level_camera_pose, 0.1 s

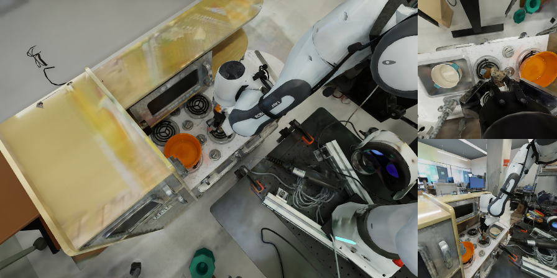R 48 854 354, -3 100 -7, -82 -7 -57, 34. Camera 973, 0 95 33, 100 0 0
R512713338497600493418493443034

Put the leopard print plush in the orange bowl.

R504711330493599492417490445000
